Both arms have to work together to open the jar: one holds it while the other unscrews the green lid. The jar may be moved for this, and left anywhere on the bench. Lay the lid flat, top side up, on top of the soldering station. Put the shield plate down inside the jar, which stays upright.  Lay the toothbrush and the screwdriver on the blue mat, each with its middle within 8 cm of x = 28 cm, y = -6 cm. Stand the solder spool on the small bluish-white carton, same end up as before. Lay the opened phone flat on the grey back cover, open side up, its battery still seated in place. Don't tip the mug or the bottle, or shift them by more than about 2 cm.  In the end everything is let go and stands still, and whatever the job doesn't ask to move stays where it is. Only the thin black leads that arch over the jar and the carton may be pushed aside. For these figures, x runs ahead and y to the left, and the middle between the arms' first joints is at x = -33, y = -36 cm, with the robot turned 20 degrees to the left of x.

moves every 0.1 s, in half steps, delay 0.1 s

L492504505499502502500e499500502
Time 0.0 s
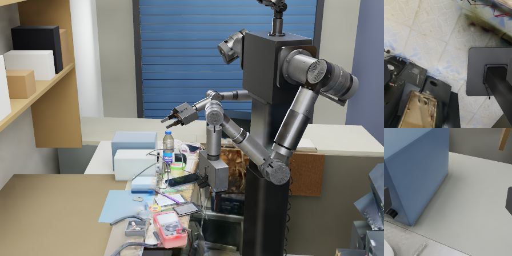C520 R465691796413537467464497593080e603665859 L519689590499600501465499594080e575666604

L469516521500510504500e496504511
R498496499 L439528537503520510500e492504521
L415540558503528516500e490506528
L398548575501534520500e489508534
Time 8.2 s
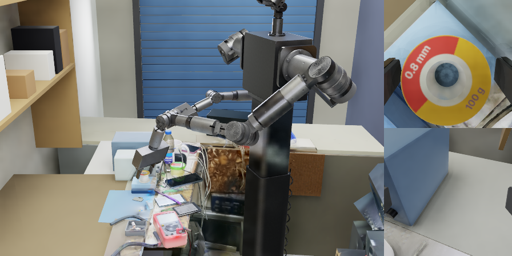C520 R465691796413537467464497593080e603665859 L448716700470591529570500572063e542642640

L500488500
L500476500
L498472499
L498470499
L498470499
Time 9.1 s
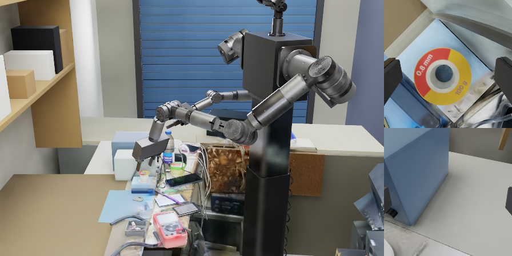C520 R465691796413537467464497593080e603665859 L449706701470591530570500571063e541640639

L498470499
L498470499
L498478499
L498478499499500502518
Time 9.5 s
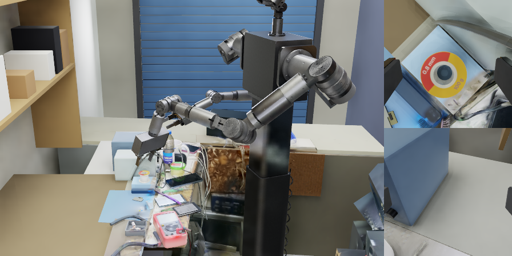C520 R465691796413537467464497593080e603665859 L449700701470591530570500571063e540639638

L501474498499500502518
L501478498500500500505
L498490499
hold
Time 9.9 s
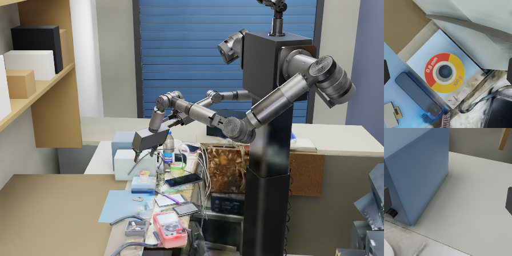C520 R465691796413537467464497593080e603665859 L449696700470591529570500571080e540638637

hold
hold
hold
L503500497e503504497
L510500491499494497500e507512494
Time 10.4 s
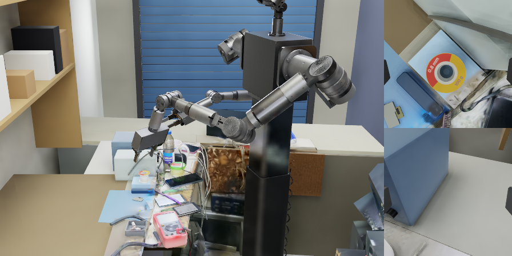C520 R465691796413537467464497593080e603665859 L449696700470591529570500571080e540638637

L521498482497486497500e512520492
L531496473497478497500e518532485
L537494463497472497500e523538483
L544490455495468496500e528542483
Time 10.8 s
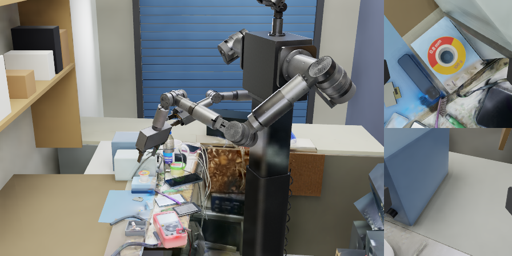C520 R465691796413537467464497593080e603665859 L453694695468592523560500580080e542642635

L549486448496462499500e532546482
L553482443497458501500e537548482
L557480438499456502500e539548480
L556478435500454504500e539544482
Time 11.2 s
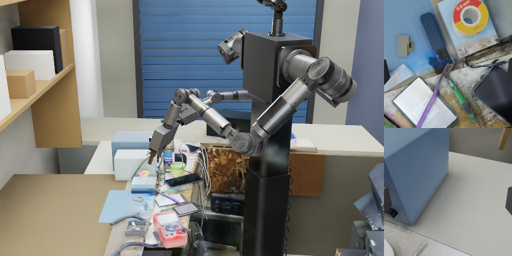C520 R465691796413537467464497593080e603665859 L463690683464593510533502594080e549651631

L556478435502454505500e538542484
L553480443504460506500e535536485
L546484451505466504500e530528488
L535488462503474503500e522520491
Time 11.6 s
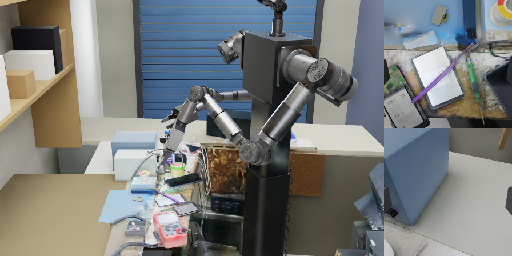C520 R465691796413537467464497593080e603665859 L475684669459591498498501600080e556659628

L521494478501486503500e512512496
L509500493e505506498
hold
hold
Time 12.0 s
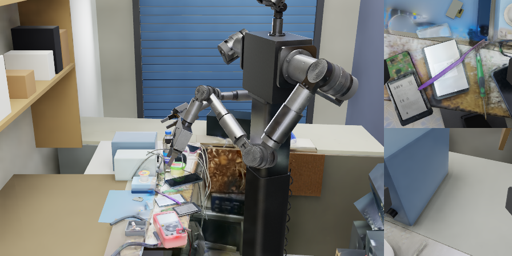C520 R465691796413537467464497593080e603665859 L478683666458591496491500600080e559662627

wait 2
L503522510501496498500e510512512
L512578536503490499500e538538542
L529634571503486499500e571564573
L550658591500486496500e589570593
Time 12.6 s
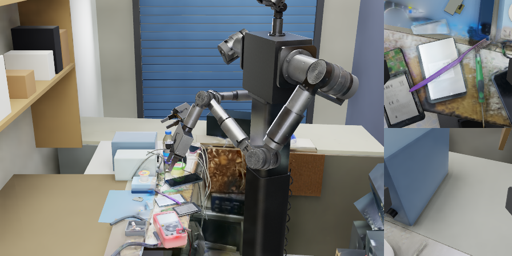C520 R465691796413537467464497593080e603665859 L479694670457590494485500599080e564666632

L560644597500490496500e589556593
L550594572e566536563
L528540534e531516526
L509510510
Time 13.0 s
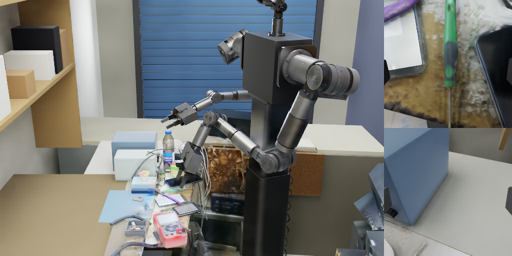C520 R465691796413537467464497593080e603665859 L488718685459591491480501598080e578676647

hold
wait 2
L498504499499500502495
L498508499499500502495
L501508498500500500489
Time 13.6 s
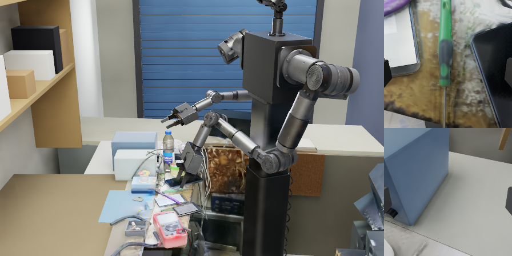C520 R465691796413537467464497593080e603665859 L488718686458591491480500598077e579676647

L500506500501502498489
L500508500500502500489
L498506499500500500489e507504509
L501506498500500500489e507502511
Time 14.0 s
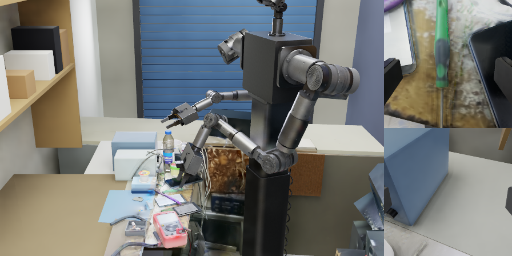C520 R465691796413537467464497593080e603665859 L488720686458591492481500598061e579677647

L501506503500500500489
L500506500500500500489
L500506500500500500489
L500506500500502500489
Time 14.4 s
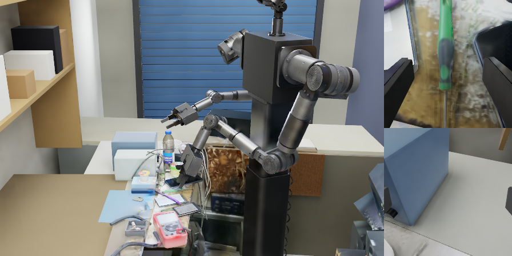C520 R465691796413537467464497593080e603665859 L488721686458590492480500598044e580677648

L500506500500502500489
L499506497498500499489
L500506500498500499492
L500504500
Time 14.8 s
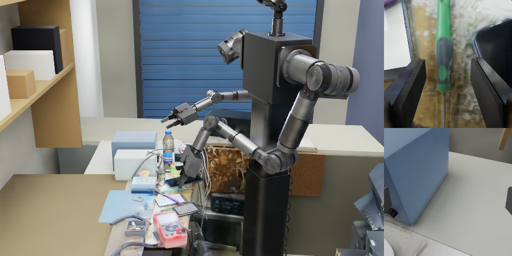C520 R465691796413537467464497593080e603665859 L488722686458591492481500598029e581677648

L498504499
L498506499
hold
hold
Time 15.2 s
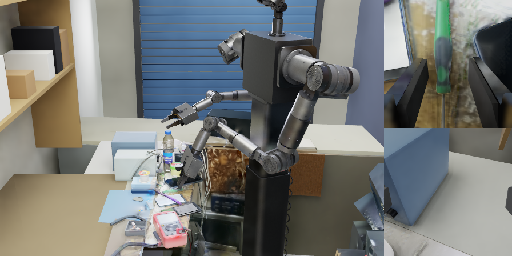C520 R465691796413537467464497593080e603665859 L487723686458591492481500598027e581677648

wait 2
L501506496
L502512494
L501518496
L503524499
